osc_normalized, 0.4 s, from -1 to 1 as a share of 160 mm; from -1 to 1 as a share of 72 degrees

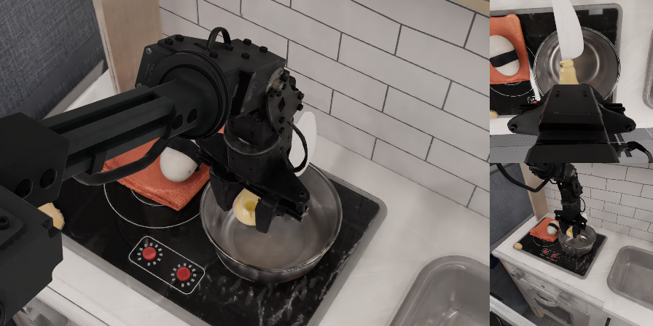R 316 7 81, 0 0 -100, -3 -100 0, 30. Camera 43 -174 616, 47 32 -82, 56 -83 0

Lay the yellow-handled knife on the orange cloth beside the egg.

[-0.001, 0.371, 0.000, 0.001, -0.001, 0.010, 1.00]
